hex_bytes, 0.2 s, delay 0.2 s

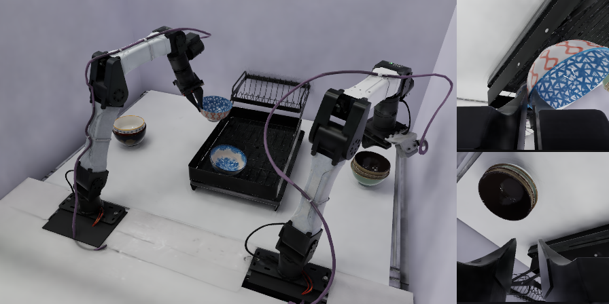R 419 620 869, 18 98 8, -85 19 -49, 29. L -97 616 1071, 27 96 10, 89 -29 35, 5. Camera 820, 0 60 80, 100 0 0

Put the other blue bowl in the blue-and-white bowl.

800800800800800800A735F99278ED7BA7AC908FFF
